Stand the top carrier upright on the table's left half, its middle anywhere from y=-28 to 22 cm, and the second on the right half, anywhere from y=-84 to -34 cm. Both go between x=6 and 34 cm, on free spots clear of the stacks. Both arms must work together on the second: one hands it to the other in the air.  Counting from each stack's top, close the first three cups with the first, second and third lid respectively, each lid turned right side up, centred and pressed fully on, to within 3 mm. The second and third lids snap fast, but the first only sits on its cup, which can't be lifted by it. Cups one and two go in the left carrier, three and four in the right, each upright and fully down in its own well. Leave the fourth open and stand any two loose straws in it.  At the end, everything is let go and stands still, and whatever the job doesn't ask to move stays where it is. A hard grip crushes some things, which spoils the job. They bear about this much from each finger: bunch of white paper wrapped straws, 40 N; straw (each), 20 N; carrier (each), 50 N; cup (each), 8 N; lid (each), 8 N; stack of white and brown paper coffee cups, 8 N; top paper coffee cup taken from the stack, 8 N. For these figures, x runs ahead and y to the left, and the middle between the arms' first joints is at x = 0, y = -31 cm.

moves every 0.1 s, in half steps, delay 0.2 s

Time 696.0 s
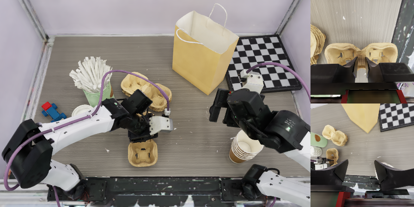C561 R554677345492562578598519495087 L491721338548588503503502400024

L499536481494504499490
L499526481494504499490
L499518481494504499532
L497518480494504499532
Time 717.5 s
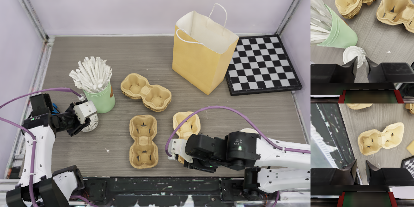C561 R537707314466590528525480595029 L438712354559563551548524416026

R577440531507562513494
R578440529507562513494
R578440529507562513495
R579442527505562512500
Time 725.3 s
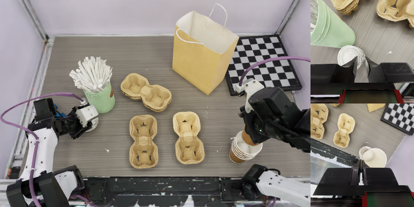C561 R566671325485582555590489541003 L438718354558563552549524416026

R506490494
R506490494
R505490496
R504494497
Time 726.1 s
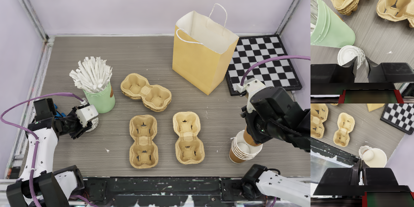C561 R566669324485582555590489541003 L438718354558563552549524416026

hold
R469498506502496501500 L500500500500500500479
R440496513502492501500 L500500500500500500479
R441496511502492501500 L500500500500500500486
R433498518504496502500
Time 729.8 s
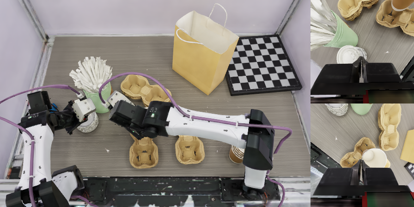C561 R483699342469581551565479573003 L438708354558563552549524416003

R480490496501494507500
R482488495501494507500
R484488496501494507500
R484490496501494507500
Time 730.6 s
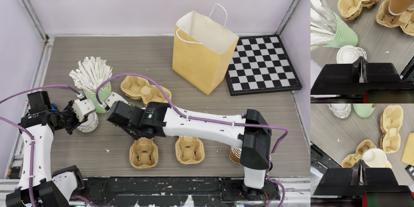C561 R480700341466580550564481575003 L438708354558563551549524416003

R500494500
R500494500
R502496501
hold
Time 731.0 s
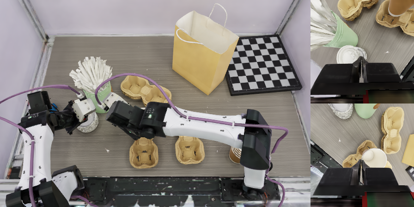C561 R479699341466580549563481575003 L438708354558563551549524416003

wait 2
R492506510500500504500
R482516520502500508500
R481528526502500508500
R485542528
R495552522
R505560521498502495500
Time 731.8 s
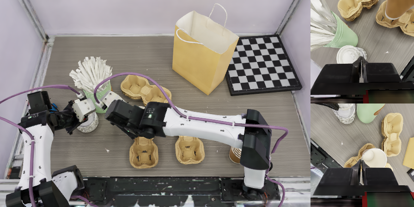C561 R476698342460577550563484576003 L438708354559563551548524416003

R509560516497502494500
R513560514497502494500
R514554512497502494500
R514552512496504491500
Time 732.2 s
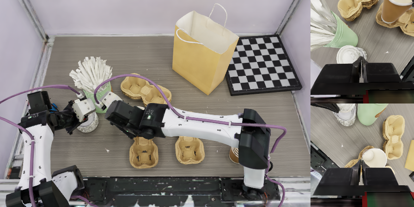C561 R475702343459576550563484576003 L438708354559563551548524416003

R515550510496504491500
R518554510497504489500
R518550510496504491500
R518546510496504491500
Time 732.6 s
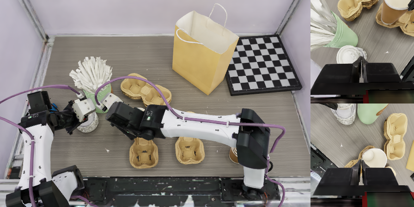C561 R475704344460577550563484576003 L438708354559563551548524416003

R518542510498504492500
R516540509498504492500
R518540510498504492500
R518540510498504492500
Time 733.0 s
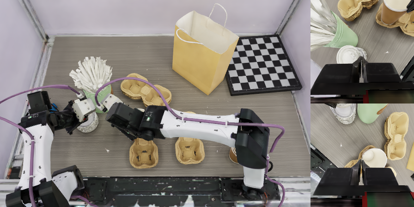C561 R475705344460577550563484576003 L438708354559563551549524416003

R516536509498502492500
R511524506498502495500
R503508504
hold
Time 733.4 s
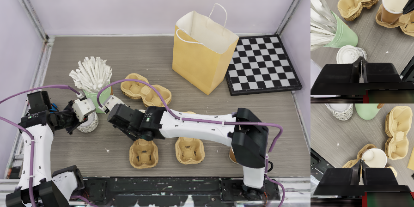C561 R477710345464579549564482575003 L438708354559563551549524416003

R498494499
R498496499
R500496500
R500496500
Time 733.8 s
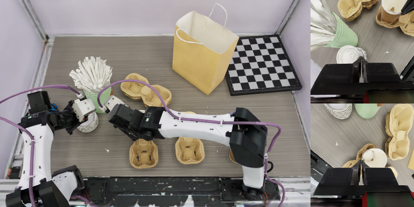C561 R477710345464579549564482575003 L438708354559563551549524416003

R501496498
R500496500
R501496498
hold
hold
R501498498
R500500500
R500502500
R500504500
R500506500
R500508500
R500506500
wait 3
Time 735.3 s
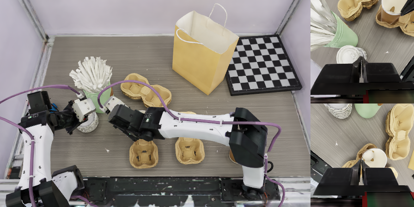C561 R477711345464579549564482575003 L438708354559563551549524416003

R500502500500500500520
R500502500500500500520
R500500500500500500516
hold
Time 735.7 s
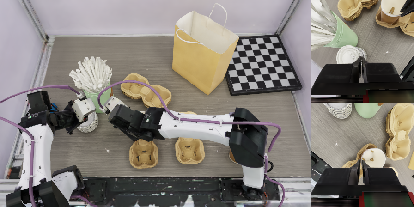C561 R477711345464579550564482575022 L438708354559563551549524416003

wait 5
R505488498499500497500
R509474496498500495500
R504458497499500497500
R497440501499500502500
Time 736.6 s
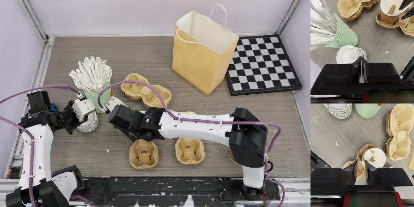C561 R478711345464579549563482575023 L438708354559563551549524416003

R492444502
R496458500
R501474498
R504478497
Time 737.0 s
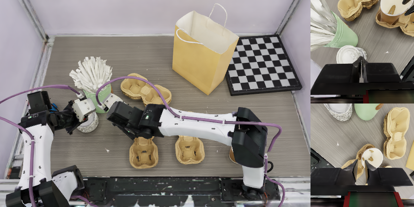C561 R477707345464579549563482575023 L438708354559563551549524416003

R501476498
R498476499
R497478501
R497482501
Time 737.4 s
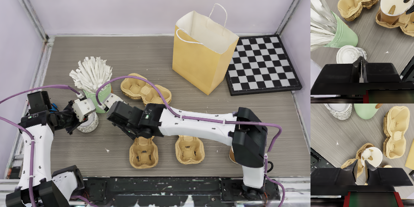C561 R478706345465580549563482575023 L438708354559563551549524416003

R500488500
R500494500
hold
hold
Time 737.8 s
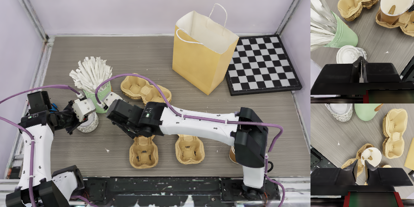C561 R477704345464579549563482575023 L438708354559563551549524416003

hold
hold
R517486498507498508540 L513492493491496495500
R532472495513498518540 L526484487482492492500
R554456493519496531540 L543474480469488485500
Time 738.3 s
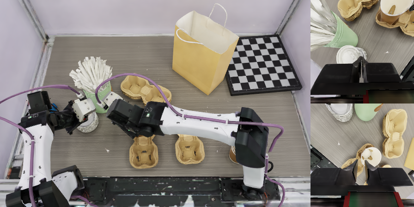C561 R477704345463579549563483575033 L438708354559563551549523416003

R560444494525494541526 L551462478463484484500
R535456503522496535521 L534466484470484488500
R528458507524496536510 L533470482466480488500
R528462507525494537500 L534472480459478487500
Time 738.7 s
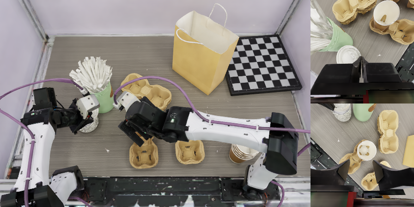C561 R489695342451568554564486576085 L446704351563564544551508414003

R529490505518496526500 L528476486466482491500
R537472502522494530500 L535470487465482490500
R533452502524494539500 L536470484463478489500
R526476498520494529500 L532474488468482492500
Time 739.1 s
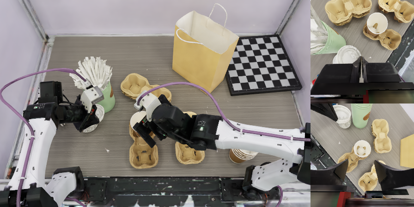C561 R496687342439552560565490575086 L452700348565566536557488419003

R536468497521494532500 L536470488466480491500
R534458501524492536500 L537470491463478489500
R527480501518494526500 L531474494471482491500
R536472497520492529500 L535470494469482490500
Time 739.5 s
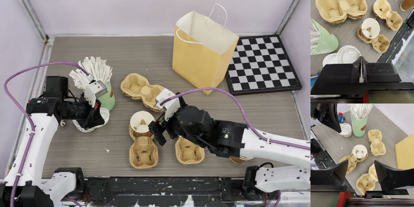C561 R503681341431537563565493575086 L457697346567568530560473425003

R533460493522490535500 L541466493466480488500
R526484494518492526500 L537468495472486489500
R533470493520492529500 L540466497468484487500
R533460493523490533500 L543466496465482485500
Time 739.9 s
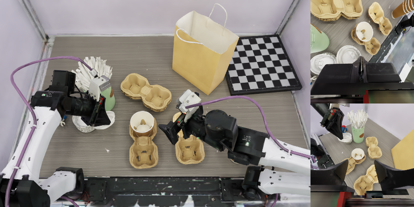C561 R512675340426519565565496576086 L463694345570568523562459434003

R525484496517490523500 L540468497473486487500
R532482492519490524500 L548462497470486484500
R535464487522486530500 L552458497467484482500
R521484491517488523500 L544460499473488483500
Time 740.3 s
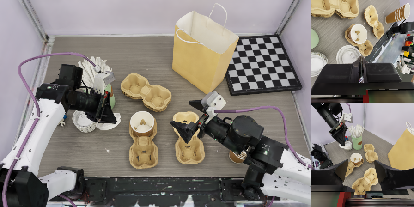C561 R521665339424497564564500576086 L468691344572568517565445447003

R507498492511490513500 L550460500469486481500
R482508492504488505500 L554458502466484479500
R476522494501490498500 L564452504461484476500
R479526497499492497500 L570446509459482475500
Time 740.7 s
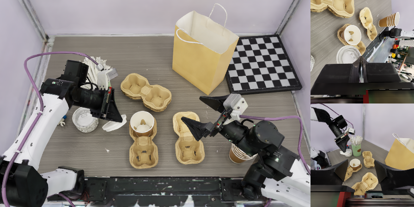C561 R525661339424486563564500577086 L473688343575565512564434460003

R481528501497494496500 L570444514460482473500
R484526500497494496500 L572442515460480473500
R488514500 L573442517458480472500
R494504499 L573442520458480472500
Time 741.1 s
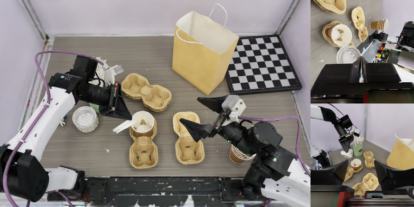C561 R523664339422487561562500579086 L483683344581559504559420485003

R498496499 L573442524458480472500
R500496500 L572440526459480471500
L573438529459482471500
L573438529459482471500
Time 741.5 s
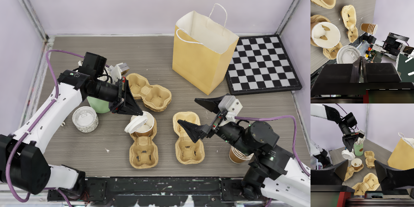C561 R523664339422486560561500579086 L492679346586551499551414510003

L574440532459482471500
L573440533459482471500
L568444533461482472500
L561452529464484473500
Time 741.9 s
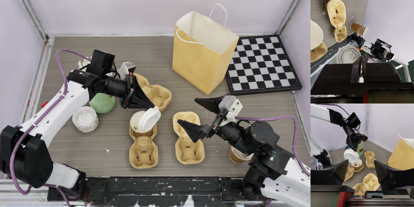C561 R523664339421486560561500579086 L502673350591540498539414532003

L551462524469486478500
L537472516479492484500
L531476515484494487500
L527480513486494488500
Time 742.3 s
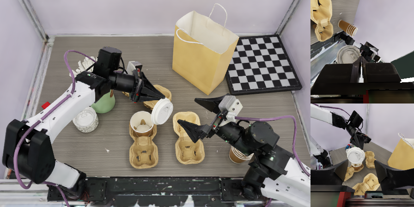C561 R523664338421486560561500579086 L508669353594533499529417547003

L526484510488494489500
L527486508488496489500
L526486507490496490500
L525486509489496491500
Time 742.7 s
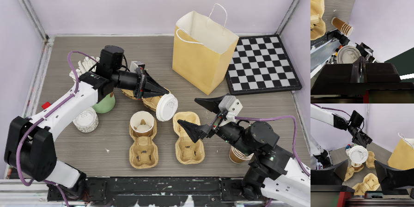C561 R523664338421486560561500579086 L510667355596529500524419554003

L524488506490496492500
L519492503495496493500
L515494502
L511498501
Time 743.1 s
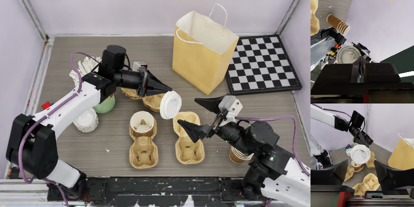C561 R523664338421486560561500579086 L513666356597526499521422559003

L509496500
L509498500
L509500500
L507500499
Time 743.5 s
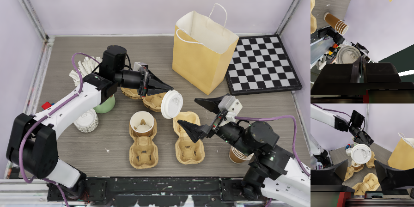C561 R523664338421487560561500579086 L513665356597524500520423560003

L505500503
L503500504
L500502504
hold
